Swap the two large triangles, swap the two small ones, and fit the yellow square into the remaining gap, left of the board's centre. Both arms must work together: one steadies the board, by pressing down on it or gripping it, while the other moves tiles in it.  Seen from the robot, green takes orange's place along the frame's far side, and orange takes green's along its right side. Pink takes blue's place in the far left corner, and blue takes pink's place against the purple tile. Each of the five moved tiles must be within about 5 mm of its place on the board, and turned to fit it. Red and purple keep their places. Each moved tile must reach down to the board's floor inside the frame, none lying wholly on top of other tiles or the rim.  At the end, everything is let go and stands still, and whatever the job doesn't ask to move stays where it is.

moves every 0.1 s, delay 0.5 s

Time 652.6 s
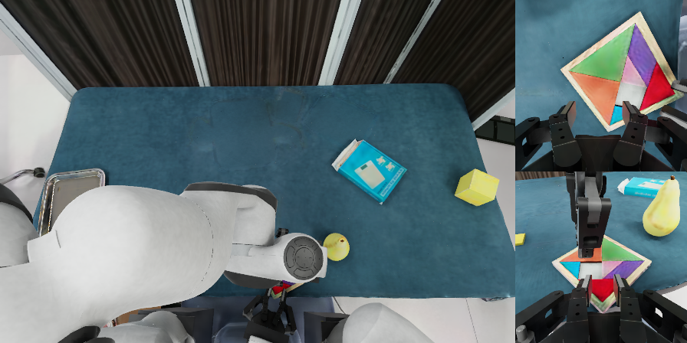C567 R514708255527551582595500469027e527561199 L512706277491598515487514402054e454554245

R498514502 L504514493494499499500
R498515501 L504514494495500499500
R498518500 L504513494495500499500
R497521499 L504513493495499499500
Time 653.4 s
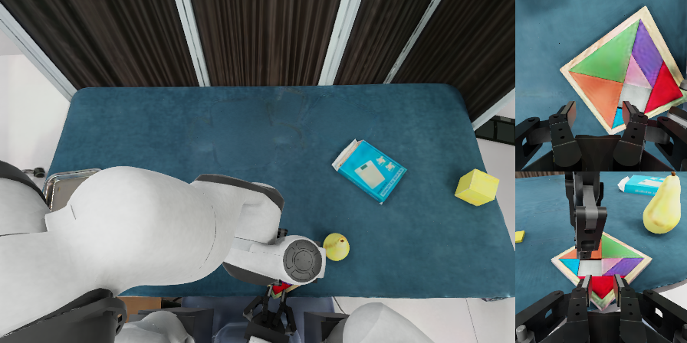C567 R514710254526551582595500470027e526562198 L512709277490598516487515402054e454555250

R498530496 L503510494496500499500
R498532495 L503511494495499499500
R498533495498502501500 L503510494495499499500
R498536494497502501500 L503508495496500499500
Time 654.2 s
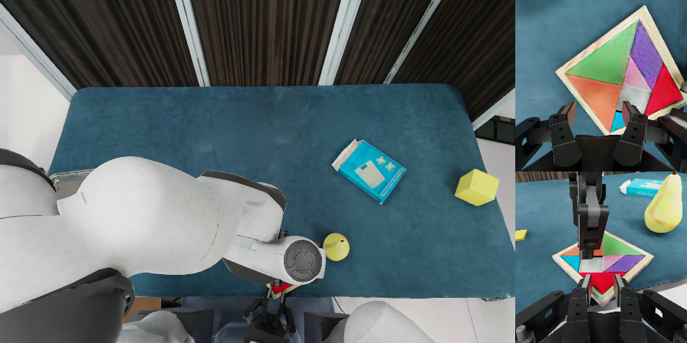C567 R514711254525548584596500471027e523565195 L513711276490599514488513402054e455557254

R498538494493503502500
R498538494493503502500
R498538494493503502500
R498538494493503502500
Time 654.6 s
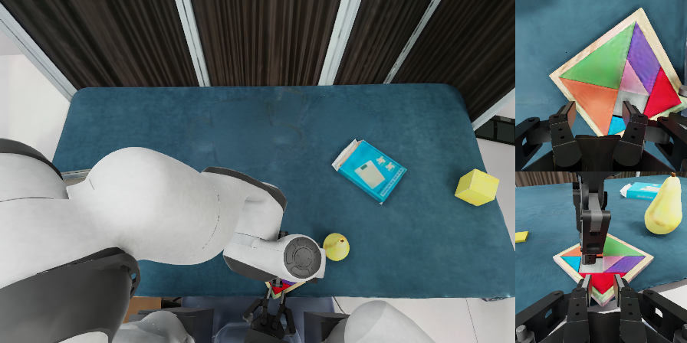C567 R514711254525545586596501472027e522566194 L513713275490599512487511401054e455558257

R498538494493503502500
R498538492493503502500 L501500500500499500505
R498538490493503501500 L501499500500499500505
R498538488493503501500 L502498502500499500512
R499538487493503501500 L502498504500500500507
R499538487493503501500 L502498504500500500507
R499538485492503501500 L502498506499500500507
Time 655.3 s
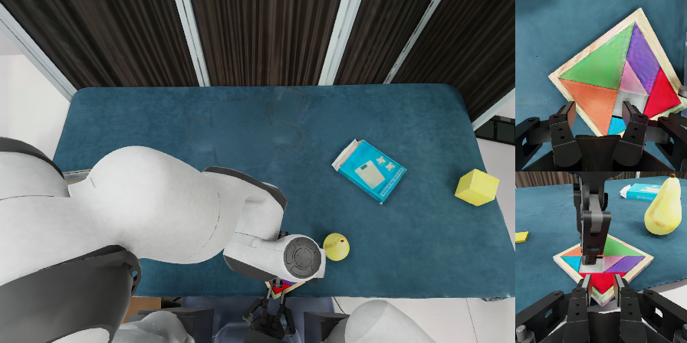C567 R514711254525545586596500471027e521566195 L513713275490599512487511401055e455558257

R499538483492503501500 L501499507499500501506
R499538483492503501500 L500499506499500501506
R499538483492503501500 L499500504
R499538483492503501500 L498501502
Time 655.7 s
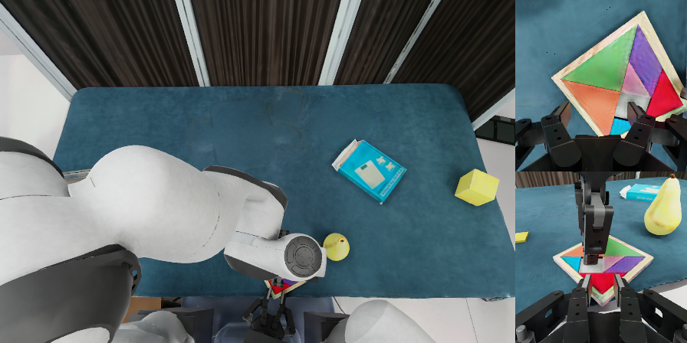C567 R514711254525544586596500471027e521566194 L514712276491599512488511401066e455558257

R499538483491503501500 L498501501
R499538483491503501500 L498501500
R499538483491503502500 L498500500
R499538483491503502500
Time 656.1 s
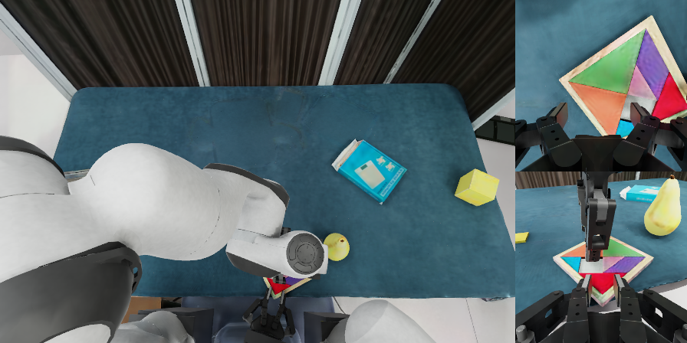C567 R514711254526544586596500471027e521567194 L515712278491599513488512401073e455558258

R499538483491503502500
R499538483491503501500
R499538483491503501500
R499538483491503501500
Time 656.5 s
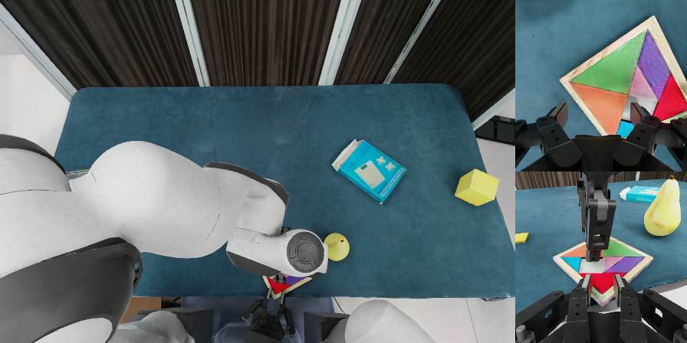C567 R514711254526543586596500471027e520567194 L515713278491599512488511401073e455559258

R499538483491503502500 L499499501500499500482
R499538483491503502500 L499499501500500500482
R499538483491503502500 L500499500500500500483
R499538483491503502500
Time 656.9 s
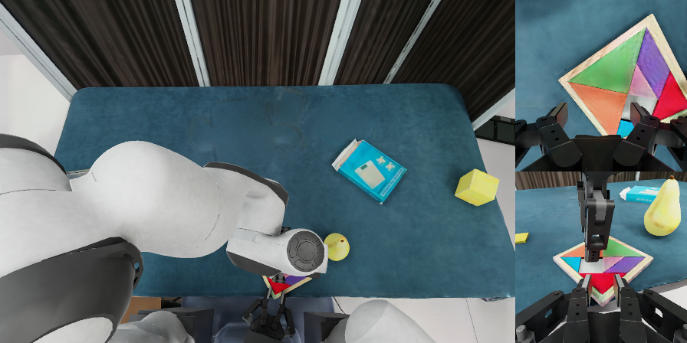C567 R514711254526543586596500471027e520567194 L515713278490599512487511401073e455559258

R499538483491503502500 L500499503
R499538483491503502500 L500499503
R499538483491503502500 L500499503
R499538483491503502500 L500499503
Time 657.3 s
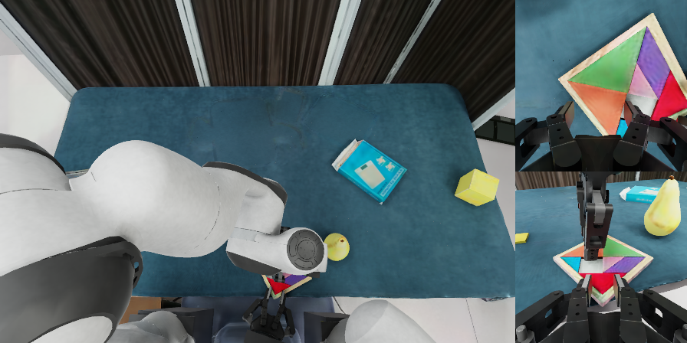C567 R514711254526543586596500471027e520567194 L514713277490599511487510401054e454559258

R499538483491503502500 L500499503
R499538483491503502500 L500499503
R499538483491503502500 L500499503
R499538483491503502500 L500499503
R499538483491503502500 L500499502
R499538483491503502500 L500499502
R499538483491503502500 L500499502
R499538483491503502500 L500499502
R499538483491503502500 L500499502
R499538483491503502500 L500499502
R499538483491503502500 L500499502
R499538483491503502500 L500499502
R499538483491503502500 L500499502
R499538483491503502500 L501499502
R499538483491503502500 L501499503
R499538483491503501500 L502498503
R499538483491503502500 L502498503
R499538483491503502500 L502498503
R499538483491503502500 L503498504500500500500
R499538483491503502500 L503498505498500500500
R499538483491503502500 L503497505497500501500
R499538483491503501500 L503497505496499501500
R499538483491503502500 L503497506495499502500
R499538483491503502500 L504498506494500502500
R499538483491503502500 L504498506494500502500
R499538483491503502500 L504498506494499502500
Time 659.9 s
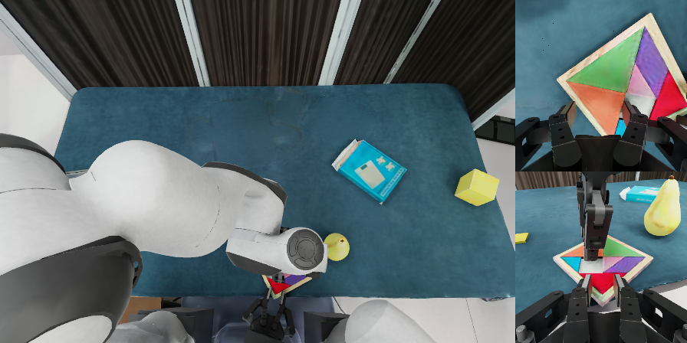C567 R514711254526543586596500471027e520567194 L514713278490599510487508401055e454559258

R499538483491503502500 L504497506493498502500
R499538483491503502500 L504497505493496502500
R499538483491503501500 L504497505493496502500
R499538483491503502500 L504497505494495502500
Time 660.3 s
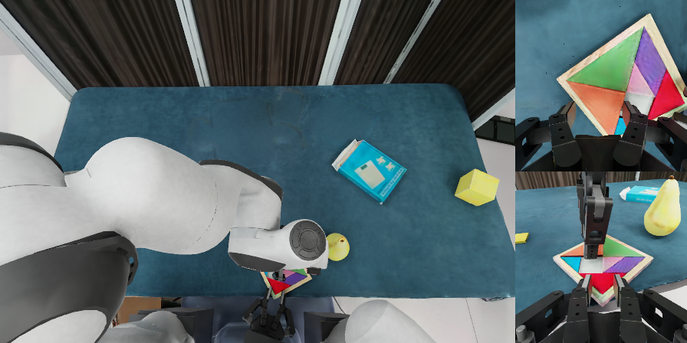C567 R514711254526543586596500471027e520567194 L514712278488599505487503401055e453559260

R499538483491503501500 L504497505494495503500
R499538483491503501500 L504497505494495503500
R499538483491503501500 L504496505493495502500
R499538483491503501500 L504496505493494502500
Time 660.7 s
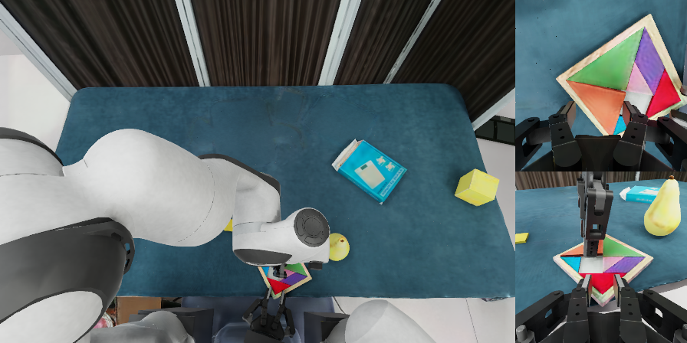C567 R514711254526543586596500471027e520567194 L514712278486599498490497401055e452560262

R499538483491503502500 L504497505493494502500
R499538483491503502500 L504497505493494502500
R499538483491503502500 L505497504493495502500
R499538483491503501500 L505497505494495502500
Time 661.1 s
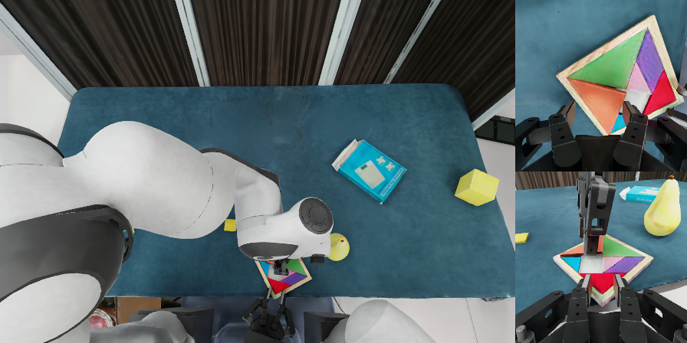C567 R514711254526543586596500471027e520567194 L514711278482598492495491401055e451561264

R499538483491503502500 L505497504494495502500
R499538483491503502500 L506498504494495502500
R499538483491503501500 L506498504494496501500
R499538483491503501500 L506498504495496501500
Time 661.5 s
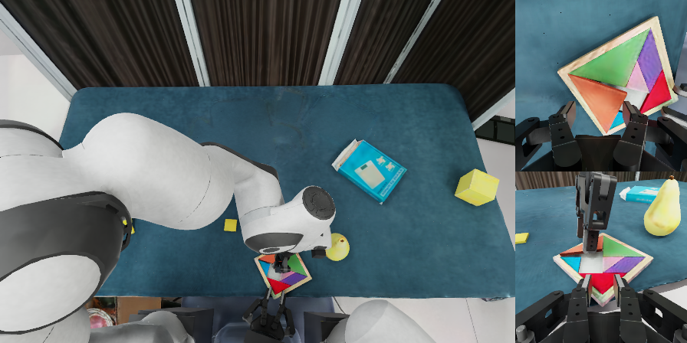C567 R513711254526543586596500471027e520567194 L513711278480597484501484401055e450562267

R499538483491503501500 L506499504495496500500
R499538483491503502500 L507499504497497500500
R499538483491503502500 L507500503498498499500
R499538483491503502500 L507500503
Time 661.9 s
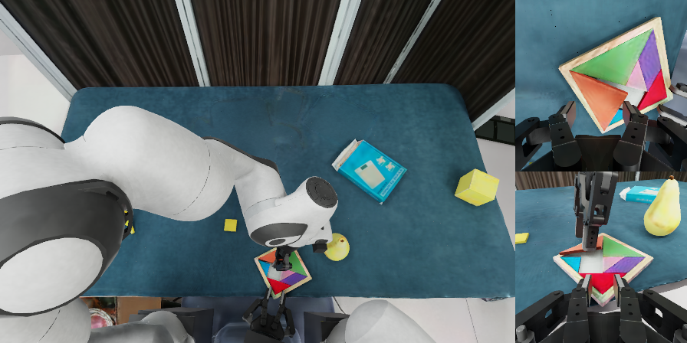C567 R514711254526543586596500471027e520567194 L513710278477595478506479402055e449564269

R499538483491503502500 L507500503
R499538483491503501500 L507500503
R499538483491503502500 L507500503
R499538483491503502500 L508500503
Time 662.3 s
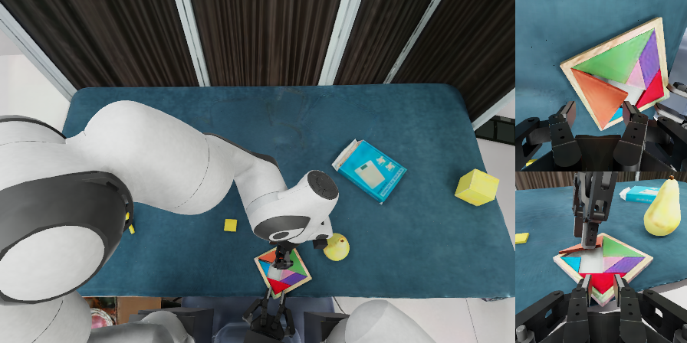C567 R513711254526543586596500471027e520567194 L512710278476594475509477403055e449565271

R499538483491503502500 L508500503
R499538483491503502500 L510500502
R499538483491503501500 L513501501
R499538483491503501500 L513501501
R499538483491503501500 L515501501
R499538483491503501500 L517501500
R499538483491503502500 L517501500
R499538483491503502500 L517501500
R499538483491503502500 L517501500
R499538483491503502500 L517501500
R499538483491503502500 L516501500
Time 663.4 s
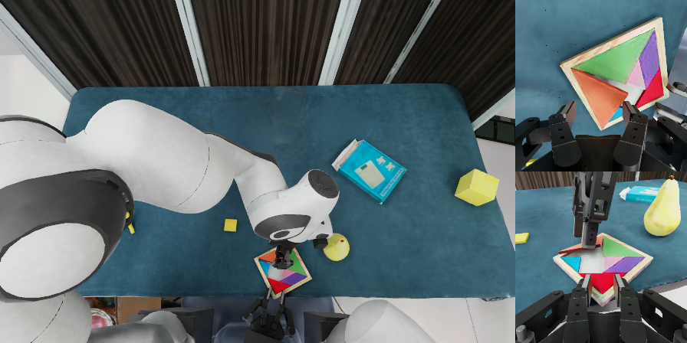C567 R514711254526543586596500471027e520567194 L512709278475593475509476403055e449565271

R499538483491503502500 L516501500
R499538483491503502500 L516501500
R499538483491503502500 L516501500
R499538483491503502500 L516502500
R499538483491503501500 L516503500
R499538483491503502500 L516503500
R499538483491503501500 L516504500
R499538483491503501500 L516504501
R499538483491503501500 L515503501
R499538483491503502500 L515503501
R499538483491503502500 L515503501
R499538483491503502500 L515503501
R499538483491503502500 L515503501
R499538483491503502500 L515503501
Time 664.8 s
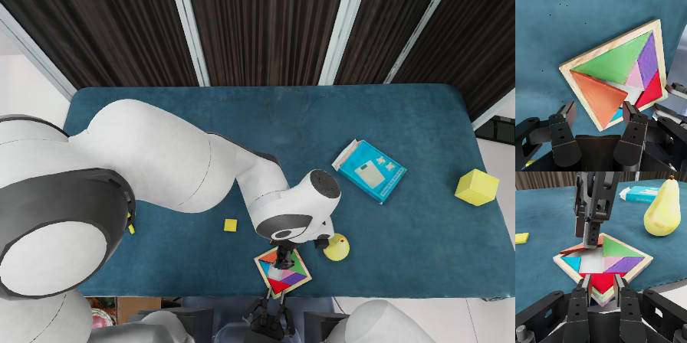C567 R513711254526543586596500471027e520567194 L513709278475593474509476403055e449565271

R499538483491503502500 L515503501
R499538483491503501500 L514503501500498498460
R499538483491503501500 L514503501500498498460
R499538483491503502500 L514503501500498498460
R499538483491502502500 L515502507501498497460
R499538482491502502500 L513501510502498496471e503504505
R499538482491502502500 L513504515503497495481
R499538482491502502500 L513504517504497494486
R499538482491502502500 L513504519505497494500e502505506
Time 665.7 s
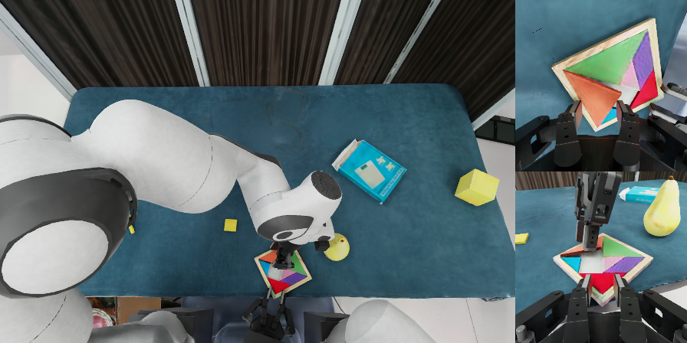C567 R514711254526543586596500471027e520567194 L513709275473592472509474404029e449566272

R499538482491502502500 L510505510503498495500
R499538482490502502500 L504505497
R499538482490502502500 L504506491
R499538482490502502500 L504506489e507504504
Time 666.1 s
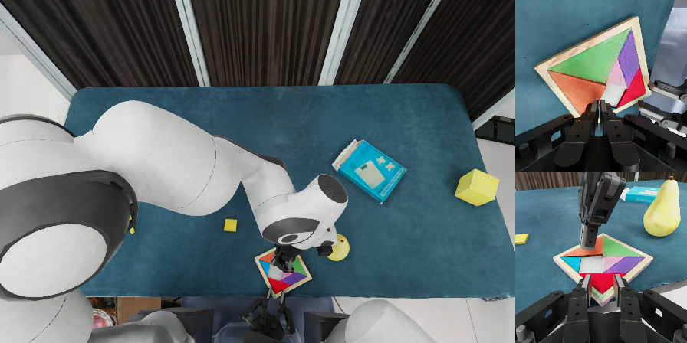C567 R514711254526543586596500471027e520567194 L514708275473592472509473404001e449566272

R499538482490502502500 L504506489
R499538482490502502500 L503506489
R499538482490502502500 L502506489
R499538482490502502500 L501506490e506504504
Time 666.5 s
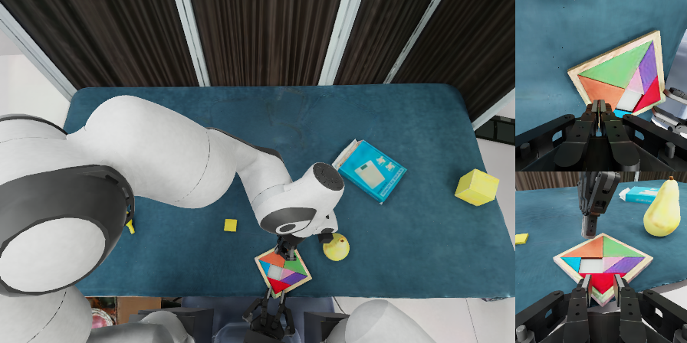C567 R514711254526543586596500471027e520567194 L515708280476593473511475404001e448566272

R499538482490502502500 L500505493e505504504
R499538482490502502500 L500503496
R499538482490502502500
R499538482490502502500
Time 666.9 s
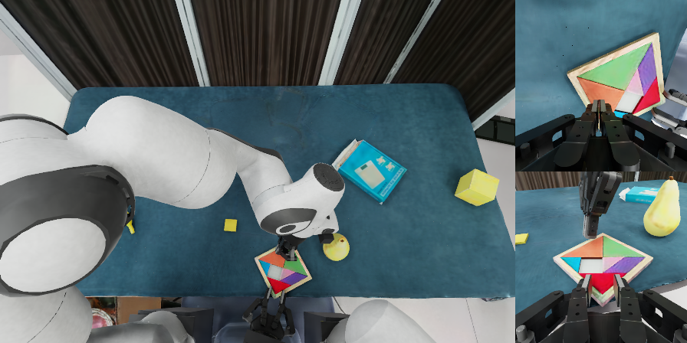C567 R514711254526543586596500471027e520567194 L516708279477594474510475404001e449566272

R499538482490502502500 L499500502
R499538482490502502500
R499538482490502502500
R499538482490502502500
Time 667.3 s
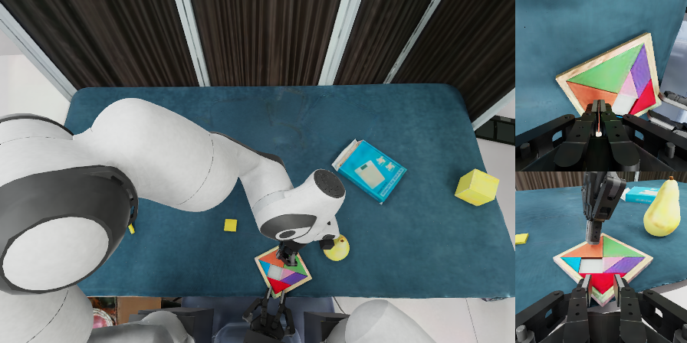C567 R514711254526543586596500471027e520567194 L516709277477594473509475404001e449566272

R499538482490502502500
R499538482490502501500 L499496499500500500540
R499538482490502501500 L498492497500500500540
R499538482490502501500 L498488497500500500540
R499538482490502501500 L498484497500500500540
R499538482490502501500 L496486498502500500540
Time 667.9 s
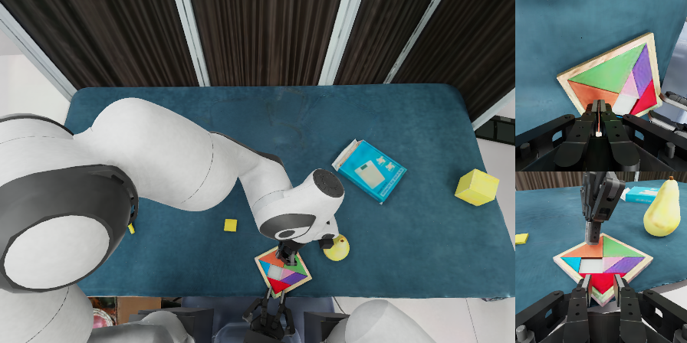C567 R514711254526543586596500471027e520567194 L516709277477594473510475404001e449566273

R499538482490502500500 L493488499504501500535
R499538482490502500500 L490490500509504498522
R499538482490502500500 L489491501514507496510
R499538482490502500500 L486492502519510495500
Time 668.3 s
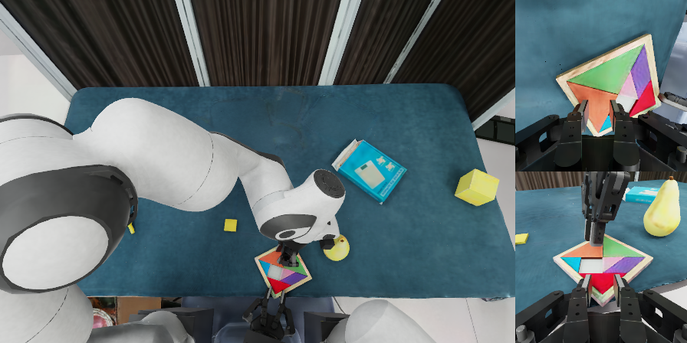C567 R514711254526543586596500471027e520567194 L517708277478594474509475404038e449566272

R499538482490502500500 L483493504523511495500
R499538482490502500500 L481494505524511495500
R499538482490502500500 L481496507524511495500
R499538482490502500500 L482498507520509497500
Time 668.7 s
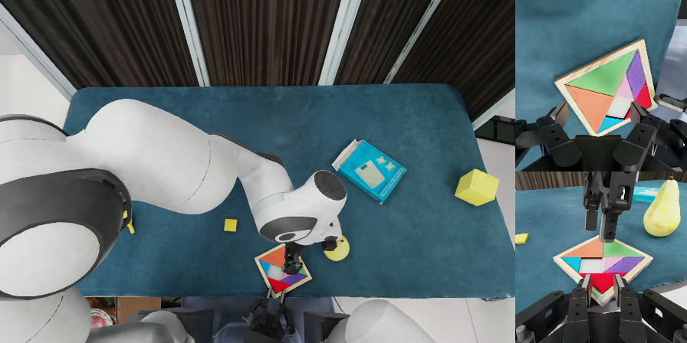C567 R514711254526543586596500471027e520567194 L519707276482596477506478403072e449564269

R499538482490502500500 L485501507516506498500
R499538482490502500500 L488501508510503500500
R499538482490502500500 L491501508507501501500
R499538482490502500500 L493499509504501501500
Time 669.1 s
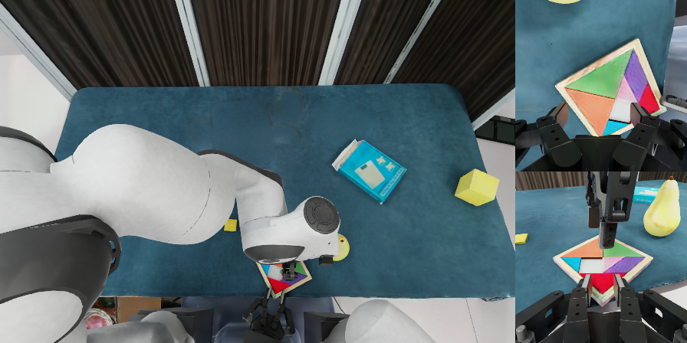C567 R514711254526543586596500471027e520567194 L518707276489599497494497400072e450559260

R499538482490502500500 L494497508504500501500
R499538482490502500500 L495497507503500501500
R499538482490502500500 L495497506503500501500
R499538482490502500500 L496496506503500501500
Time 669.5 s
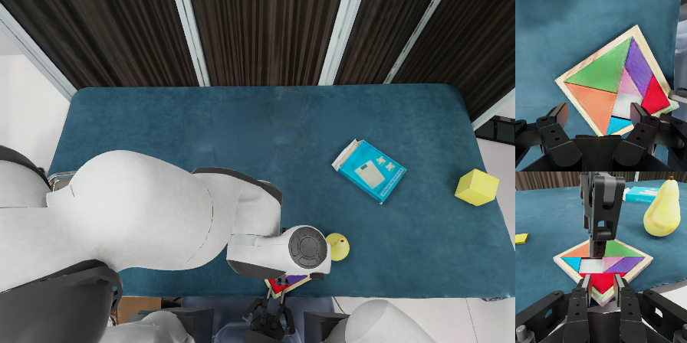C567 R514711254526543586596500471027e520567194 L516709275492599508489507401072e452556254

R499538482490502500500 L496496505503500501500
R499538482490502500500 L496496505
R499538482490502500500 L497497504
R499538482490502500500 L497498502
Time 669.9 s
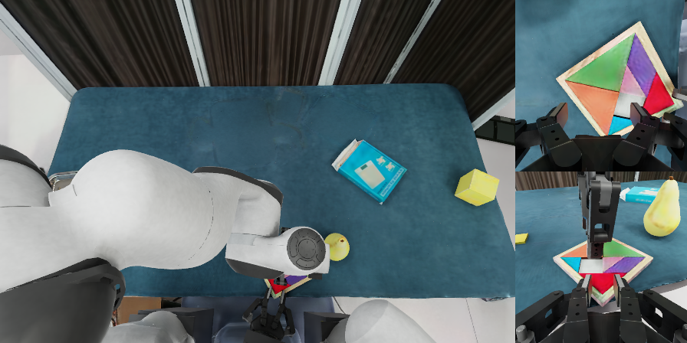C567 R514711254526543586596500471027e520567194 L515709276492599509489508401072e453556254

R499538482490502500500 L498499500
R499538482490502500500
R499538482490502500500
R499538482490502500500
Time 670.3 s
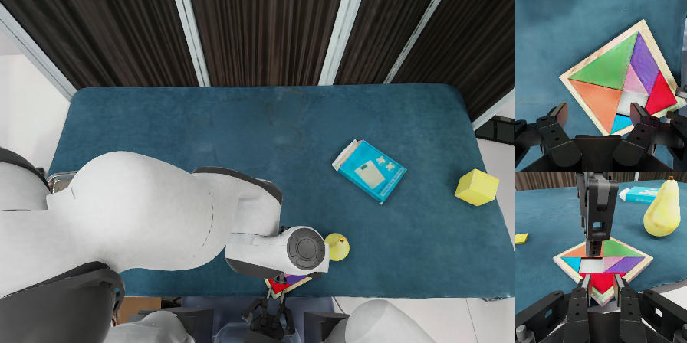C567 R514711254526543586596500471027e520567194 L515709277491599511488510401072e453556253

R499538482490502500500
R499538482490502500500
R499538482490502500500 L502504500
R499538482490502500500 L502507500
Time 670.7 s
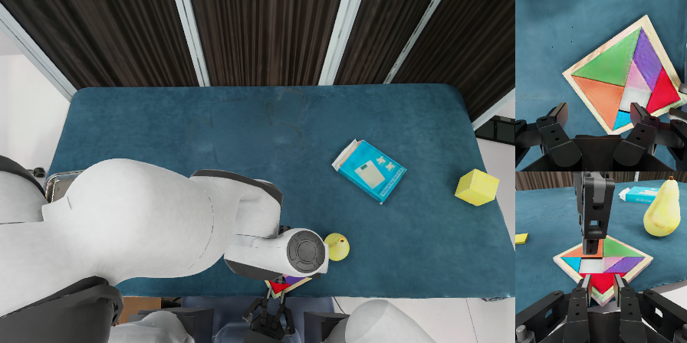C567 R514711254526543586596500471027e520567194 L514708278490599513488511401072e453555252

R499538482490502500500 L503510501
R499538482490502500500 L505512500498501500500
R499538482490502500500 L506512498497501499500
R499538482490502500500 L508513497496501499500
R499538482490502500500 L509512498496501499500
R499538482490502500500 L509512498496500499500
R499538482490502500500 L510510499496500499500
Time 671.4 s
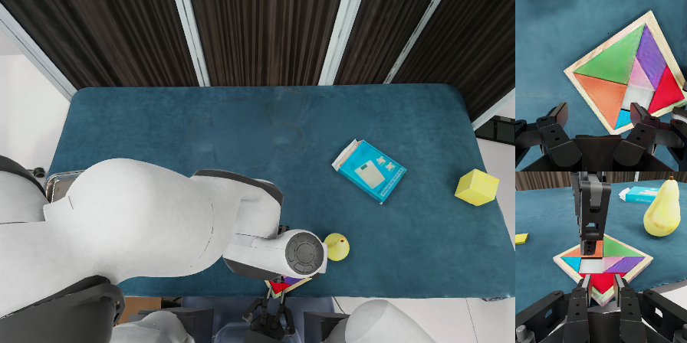C567 R514711254526543586596500471027e520567194 L513709279490598515488514402072e453556252

R499538482490502500500 L510509500496500499500
R499538482490502500500 L509508500496500499500
R499538482490502500500 L509508500497500499500
R499538482490502500500 L509507500497500500500
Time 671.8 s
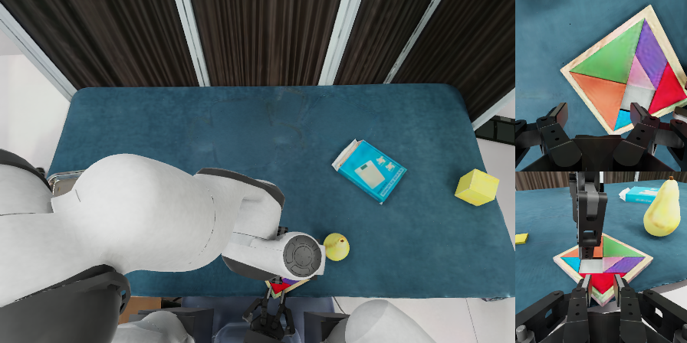C567 R514711254526543586596500471027e520567194 L512710278490598515487513402072e454556254

R499538482490502500500 L509507500497500500500
R499538482490502500500 L508507499497500500500
R499538482490502500500 L504507499
R499538482490502500500 L501506498
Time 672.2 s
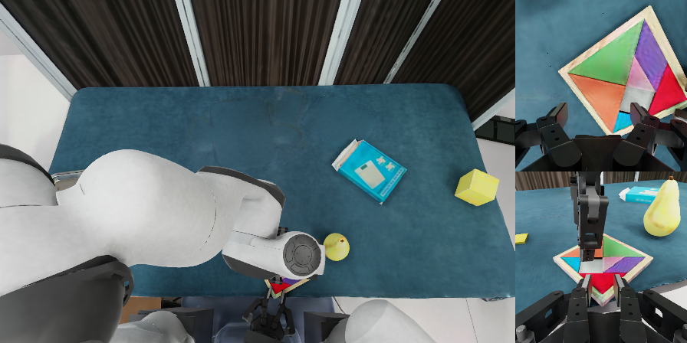C567 R514711254526543586596500471027e520567194 L513711278490599514488513402072e454557255

R499538482490502500500 L499503498
R499538482490502500500
R499538482490502500500 L499498501
R499538482490502500500 L499497502
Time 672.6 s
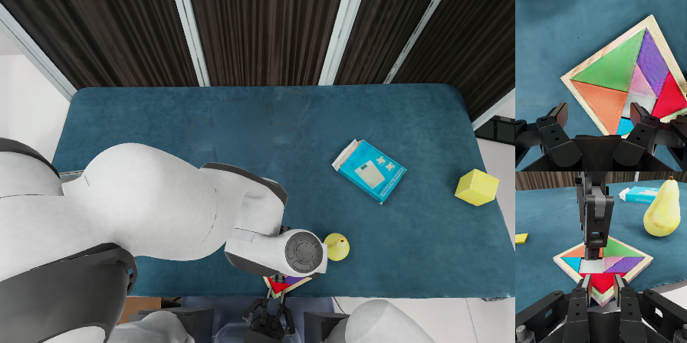C567 R514711254526543586596500471027e520567194 L515712278492599512488511401072e454558258

R499538482490502500500 L499497502
R499538482490502500500 L499497501
R499538482490502500500 L498497501
R499538482490502500500 L498497502
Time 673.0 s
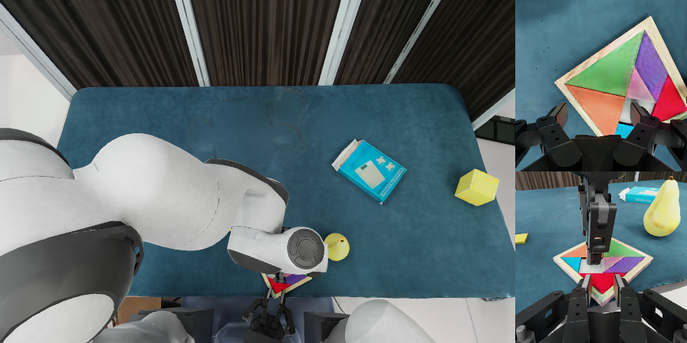C567 R514711254526543586596500471027e520567194 L515714277491599510488509401072e454560261

R499538482490502500500 L498497502
R499538482490502500500 L498497502
R499538482490502500500 L498497502
R499538482490502500500 L498497501
R499538482490502500500 L498498500
R499538482490502500500 L498499499
R499538482490502500500 L498500497
R499538482490502500500 L498501497
R499538482490502500500 L498501497
R499538482490502500500 L498501498
